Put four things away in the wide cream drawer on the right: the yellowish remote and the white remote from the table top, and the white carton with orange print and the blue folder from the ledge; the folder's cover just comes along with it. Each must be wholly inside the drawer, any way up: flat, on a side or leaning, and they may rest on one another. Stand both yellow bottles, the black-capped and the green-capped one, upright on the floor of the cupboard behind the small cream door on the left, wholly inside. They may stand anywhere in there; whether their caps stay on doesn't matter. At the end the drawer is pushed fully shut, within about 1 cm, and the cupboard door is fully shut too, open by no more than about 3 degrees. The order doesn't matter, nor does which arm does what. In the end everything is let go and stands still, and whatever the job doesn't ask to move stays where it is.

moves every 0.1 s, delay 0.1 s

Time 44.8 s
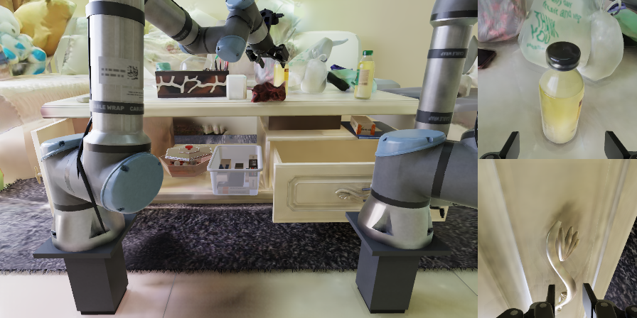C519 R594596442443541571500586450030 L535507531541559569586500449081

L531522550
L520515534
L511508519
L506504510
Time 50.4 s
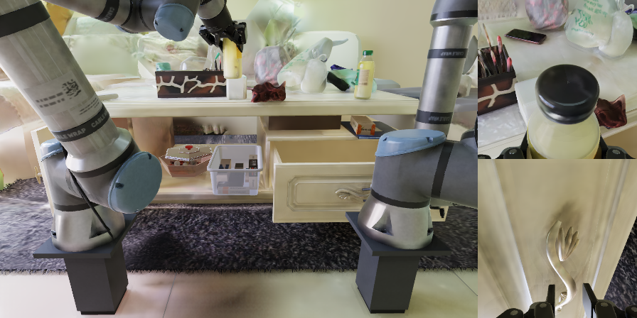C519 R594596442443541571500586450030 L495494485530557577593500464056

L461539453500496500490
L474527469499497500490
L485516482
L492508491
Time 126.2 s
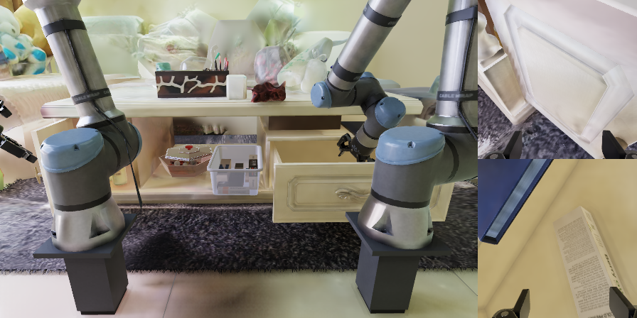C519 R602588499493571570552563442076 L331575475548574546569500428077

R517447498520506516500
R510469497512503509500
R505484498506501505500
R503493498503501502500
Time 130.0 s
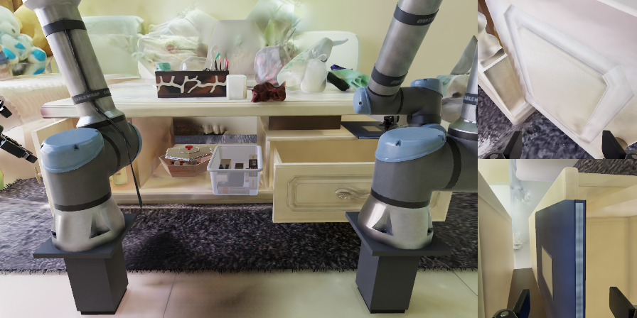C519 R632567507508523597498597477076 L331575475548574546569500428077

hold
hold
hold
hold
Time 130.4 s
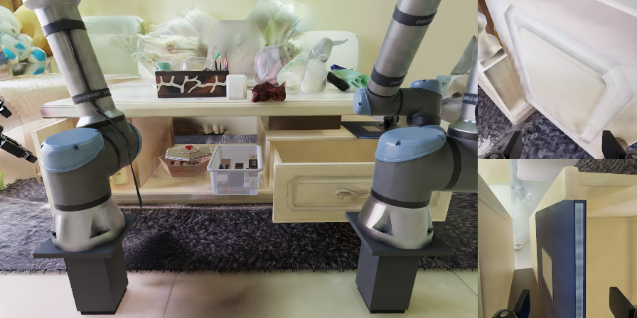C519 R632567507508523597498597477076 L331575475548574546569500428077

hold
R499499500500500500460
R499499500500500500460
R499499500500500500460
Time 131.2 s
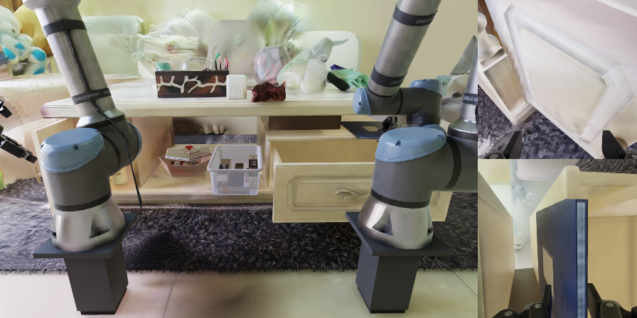C519 R632567507508523597498597478037 L331575475548574546569500428077

R500500499500500500464
R500500499500500500475
R500501499500500500483
R500501499499500500483
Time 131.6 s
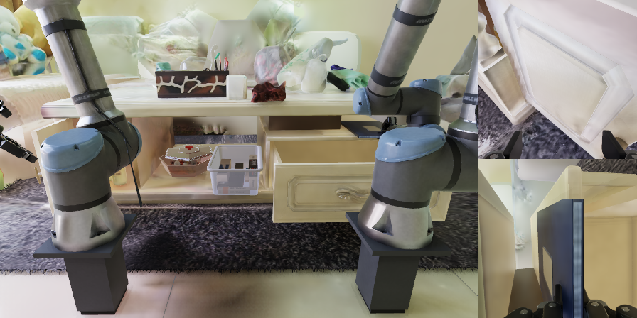C519 R632567507508522597498597478017 L331575475548574546569500428077

R500501499499500500483
R500497496503500500490
R499486487510500499490
R499474478518500499490
R498469475521500498490
R499474479517500499486
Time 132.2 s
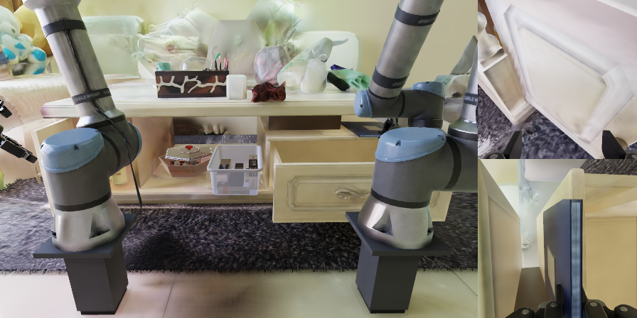C519 R632564505508516598499599484014 L331575475548574546569500428077

R499481486512500499488
R499488492507500500490
R500493497504500500491
R500495499502500500491
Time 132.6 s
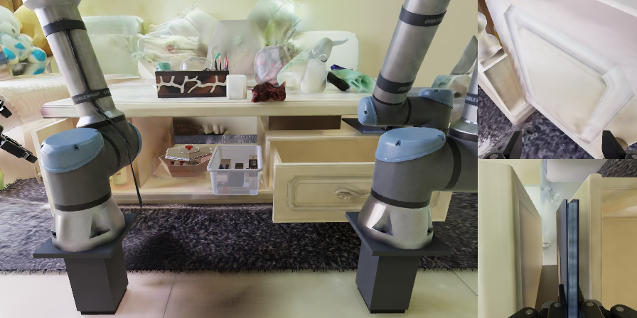C519 R631560500508505600500600495010 L331575475548574546569500428077

R500497500
R500497501
hold
hold
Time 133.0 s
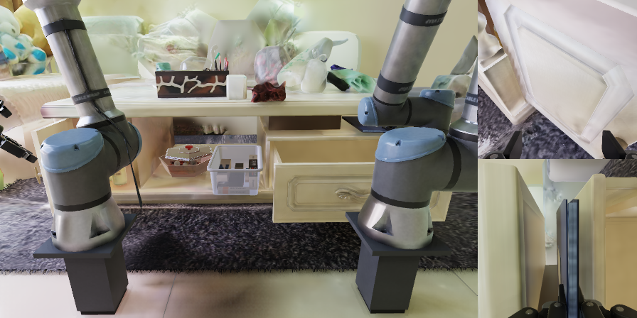C519 R631559500508504600500600496010 L331575475548574546569500428077

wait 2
R501500502500499500491
R501500504500498499491
R502499506500496499491
R504499508499494498491
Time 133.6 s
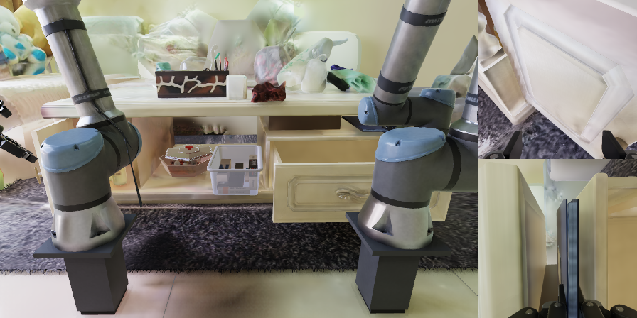C519 R631558501507503600500600497010 L331575475548574546569500428077

R506498509499493498491
R509499509499491497491
R512499508499490497491
R516499506500488496491
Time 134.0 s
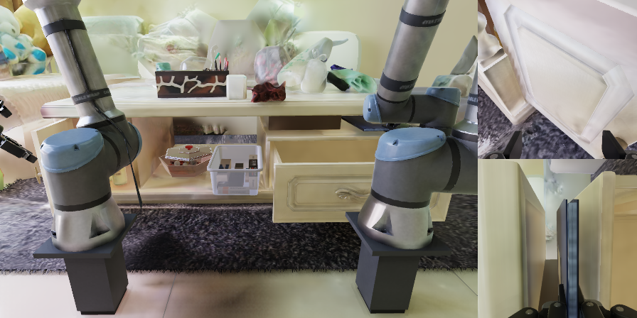C519 R633558503501504600502600496010 L331575475548574546569500428077

R519499503500487496491
R523499498500486496491
R527500492501486496491
R531500486501485496491
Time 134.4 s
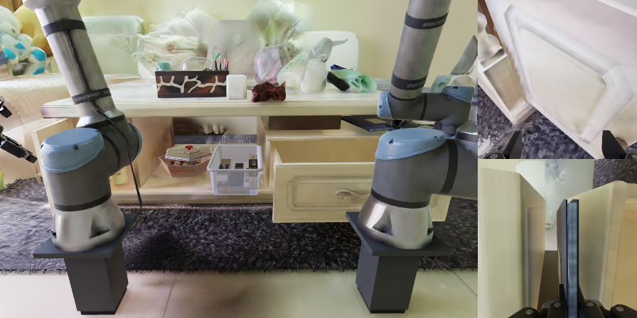C519 R637557504491504600505600496010 L331575475548574546569500428077

R534501478501485496491
R536502471502485496491
R538502463502485496491
R538503455503485496491
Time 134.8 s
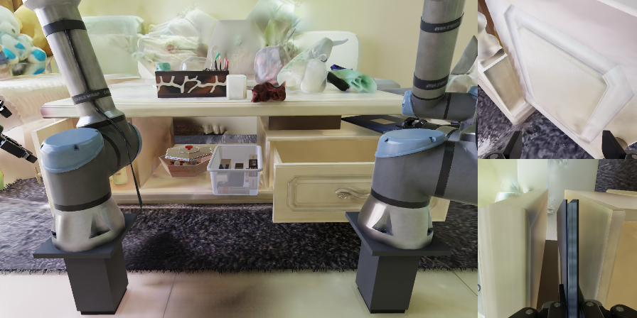C519 R645557500479504598509600498010 L331575475548574546569500428077

R538503448503485496491
R536504442503485497491
R534504437503486497491
R531505435503487497491
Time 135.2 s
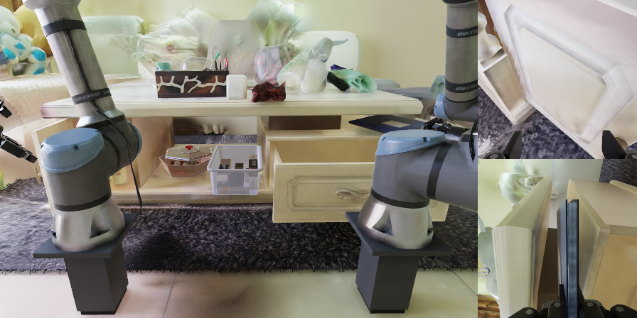C519 R654558488467502594512599502010 L331575475548574546569500428077

R527505434503488497491
R523505436503489497491
R519505441503490498491
R515504447503492498491
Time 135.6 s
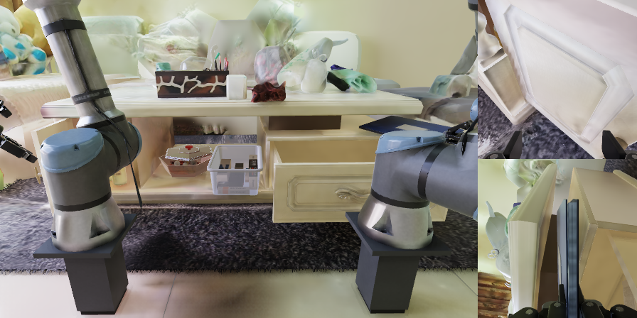C519 R661559473457501590514599506010 L331575475548574546569500428077

R511504457502493499491
R508503468502495499491
R505502480501497499491
R502501488
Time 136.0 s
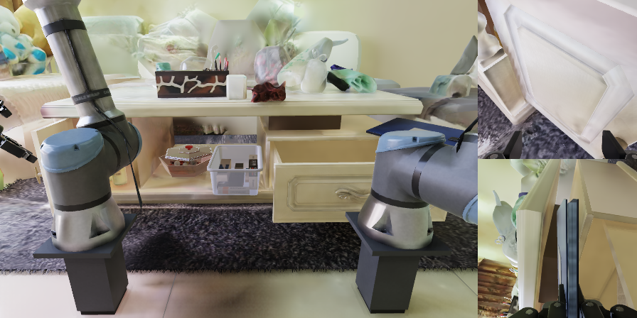C519 R664560462452499587515599509010 L331575475548574546569500428077

R501501494
R500501497
hold
hold
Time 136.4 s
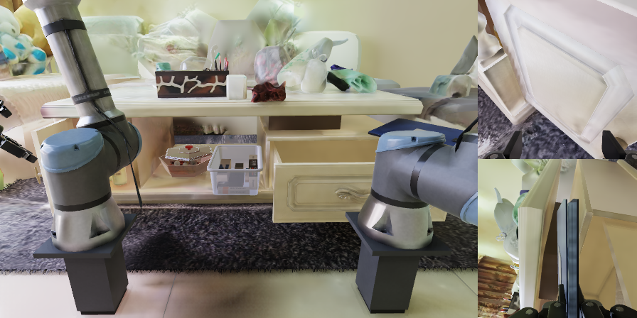C519 R665560460451499587515598509010 L331575475548574546569500428077

R496499501499498501491
R488494505498494502491
R475487510497487503491
R460480514494480503491
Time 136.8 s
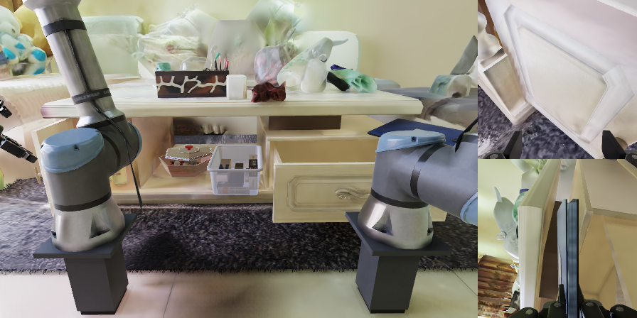C519 R664559460449500586514599509010 L331575475548574546569500428077

R447475517491473503491
R437473517487467501491
R430474514483464500491
R428477511480463497491
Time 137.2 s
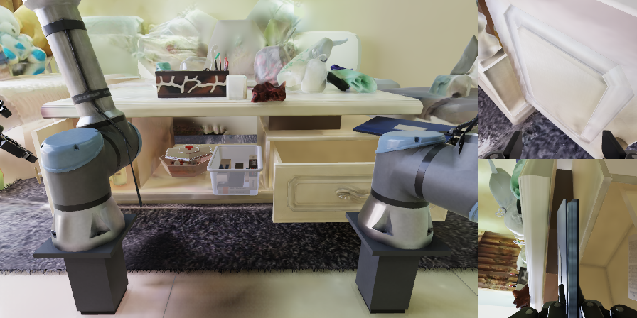C519 R655555463435502576511599506010 L331575475548574546569500428077

R431481507478464494491
R437485503477467492491
R446489501478472490491
R457492499481478490491
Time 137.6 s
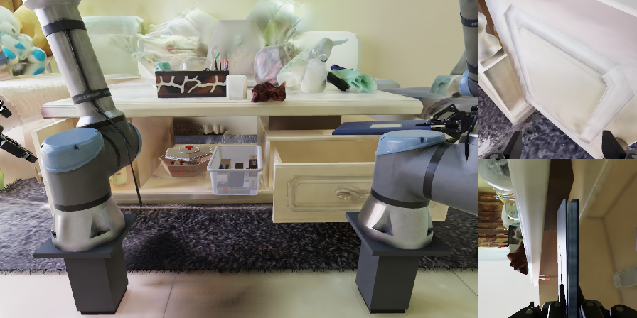C519 R636549466414517548514599491010 L331575475548574546569500428077

R469495499486484491491
R481497499491490494491
R489498500495494496491
R494499500497497498491
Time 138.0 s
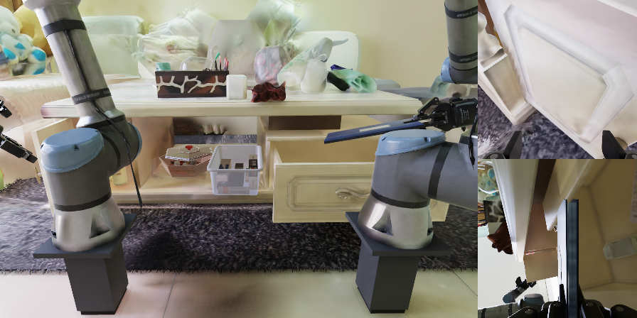C519 R628547466410529532524595482010 L331575475548574546569500428077

R497499500
R498500500
R497503502
R492511507500497499491
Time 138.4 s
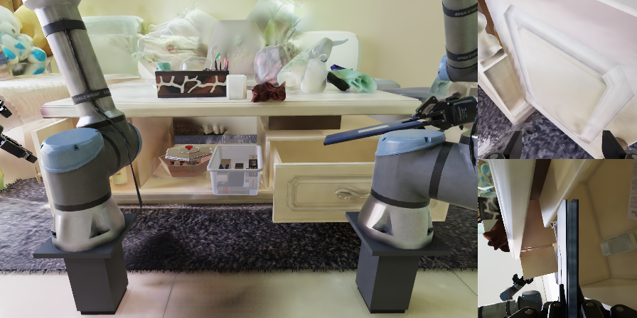C519 R627547466409530530525595480010 L331575475548574546569500428077

R484523513500495497491
R474537520501491495491
R463549526501488494491
R453558530502486492491
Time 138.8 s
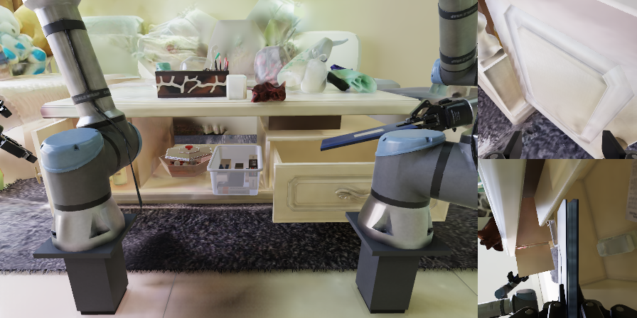C519 R623552468409533526529594481010 L331575475548574546569500428077

R444563530503484491491
R437565528503483491491
R433562524504483491491
R433557518504484492491
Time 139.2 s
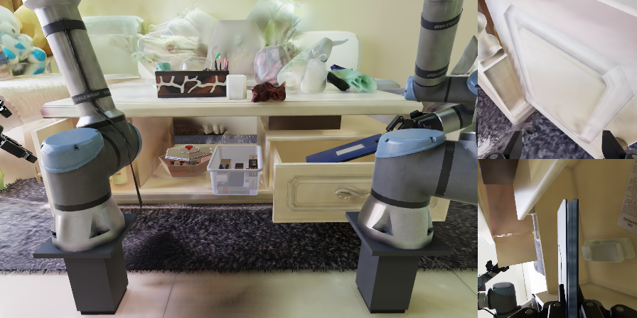C519 R611567476409539515537592488010 L331575475548574546569500428077

R438549513504486494491
R446539508504488495491
R459528504503491497491
R473518502502494498491
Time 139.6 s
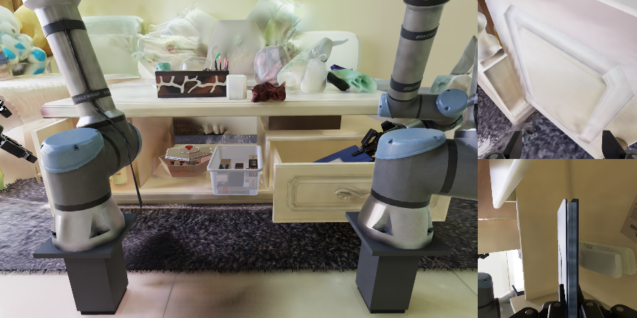C519 R596579480411544505544590496010 L331575475548574546569500428077

R484510500501497499491
R492505500
R496503500
R498501500
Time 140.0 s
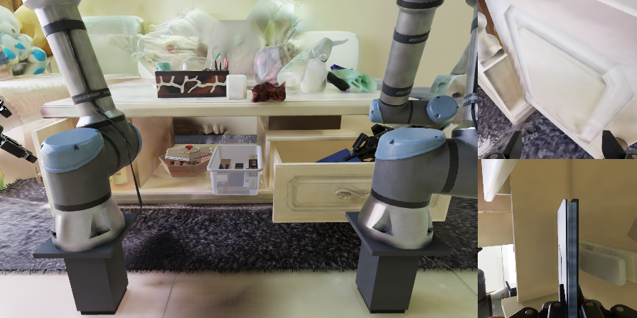C519 R591582480411546502546589499010 L331575475548574546569500428077

hold
R499500500500500500531
R500500500500500500531
R500500500500500500531
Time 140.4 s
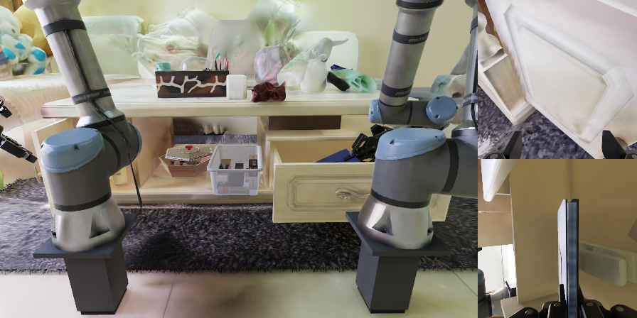C519 R591582480411546502546589499010 L331575475548574546569500428077

R500500500500500500531
R500500500500500500520
R500500500500500500506
R501500500
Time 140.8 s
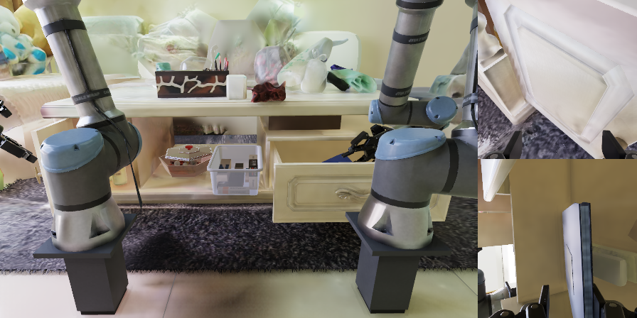C519 R591582480411546502546589499041 L331575475548574546569500428077

R501500500
R501503499500499499500
R503513497499499495500
R506527495499498488500
R510541495498498482500
R514552495498499476500
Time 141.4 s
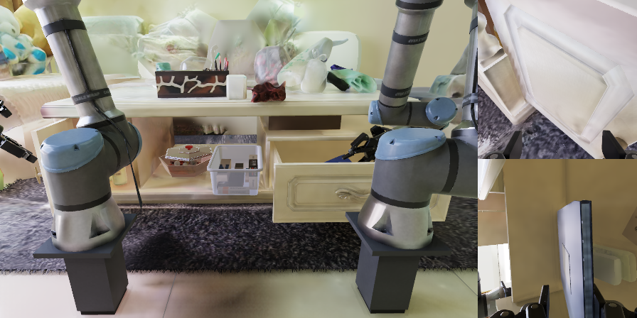C519 R591585479413549501549587499041 L331575475548574546569500428077

R519557498499501473500
R522555502500504472500
R523548504501505474500
R519536505501505479500
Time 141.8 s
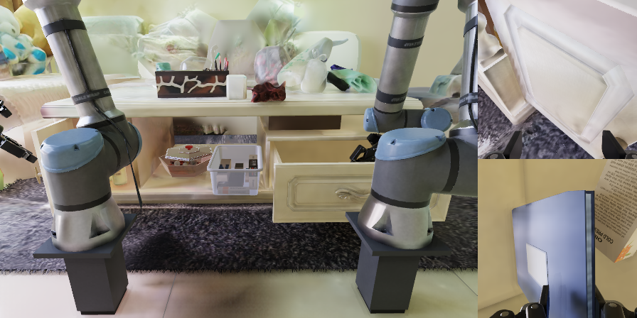C519 R595598479425566500566575498041 L331575475548574546569500428077

R514523504501504486500
R508513503501503492500
R504506502500501496500
R502503501
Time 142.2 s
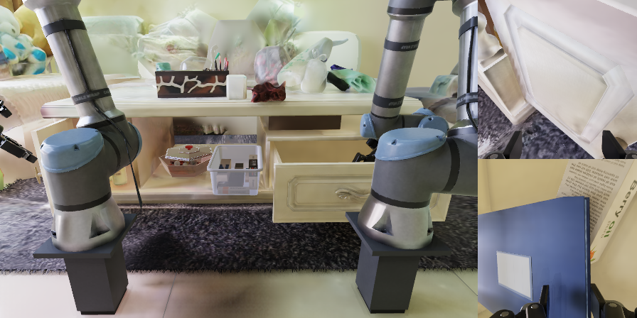C519 R599605480435576504576565496041 L331575475548574546569500428077

hold
hold
R508501500500500495500
R525501500499500486500
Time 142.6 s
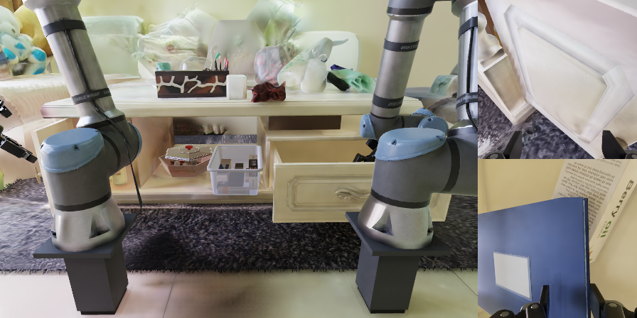C519 R599605479436577503576564495041 L331575475548574546569500428077

R543499499499500477500
R549497499499500474500
R540496500499500479500
R527496501500500486500
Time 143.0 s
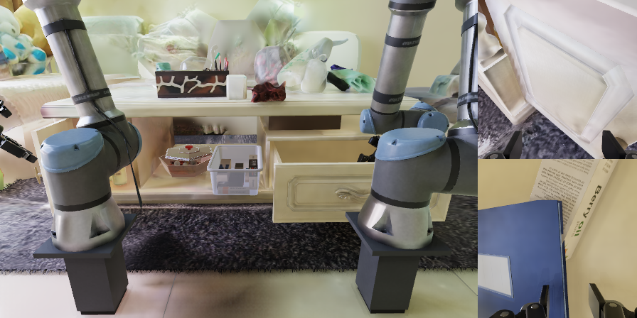C519 R607606479448585502585552495041 L331575475548574546569500428077

R515497501500500492500
R507498501500500496500
R503498501
R502499501
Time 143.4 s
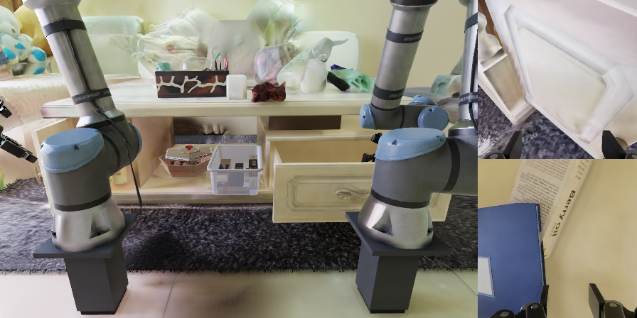C519 R612605479456590502590544495041 L331575475548574546569500428077

R501499500
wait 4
R503495498502502502500
R511480494506505505500
R524458487512509509500
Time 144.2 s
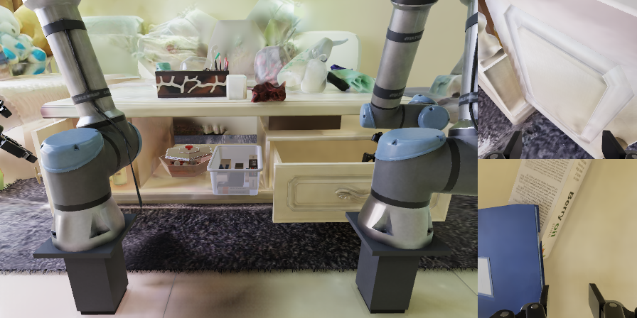C519 R613605479456590503590544494041 L331575475548574546569500428077

R537434477520514512500
R547414466527518513500
R553399456533522512500
R552394448537523509500
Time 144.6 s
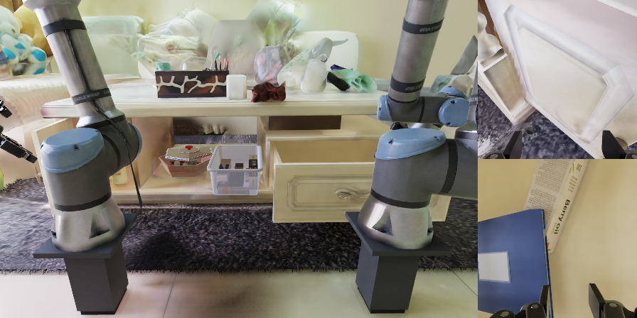C519 R621591475450584520585553492041 L331575475548574546569500428077

R539418458529518506500
R532424457528517503500
R525435460525515500500
R519447467520513499500
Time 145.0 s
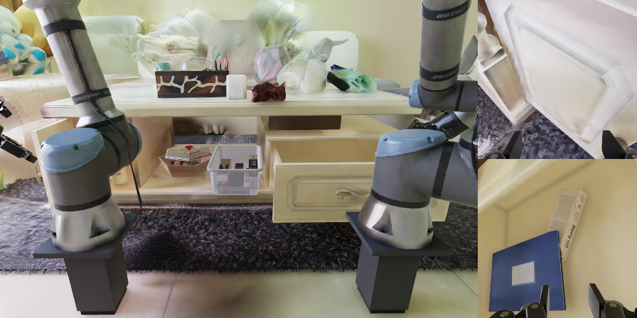C519 R632568464451571550580560494041 L331575475548574546569500428077

R512463476514509499500
R507478485508506499500
R503489492504503500500
R501495496
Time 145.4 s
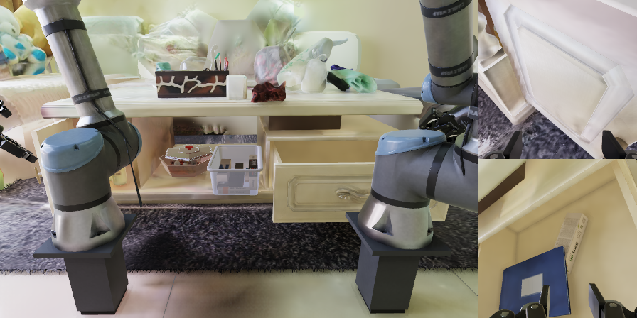C519 R636558458456564563580560495041 L331575475548574546569500428077

R500498498
hold
hold
R502509490502503501500
